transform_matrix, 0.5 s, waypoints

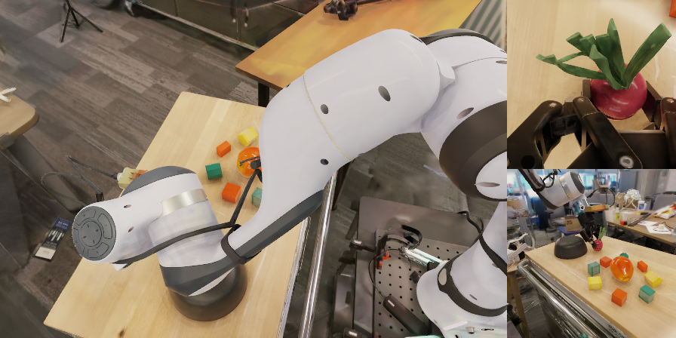R 631 32 30, 2 -50 -86, -100 -9 3, 50. Camera 384 329 722, 15 -57 -81, -97 -26 0
matrix: 0.095 -0.995 0.022 0.631 -0.859 -0.093 -0.503 0.032 0.502 0.029 -0.864 0.030; gripper: 0.050

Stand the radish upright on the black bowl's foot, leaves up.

matrix: 0.084 -0.995 0.055 0.637 -0.852 -0.100 -0.514 0.028 0.516 -0.003 -0.856 0.055; gripper: 0.009
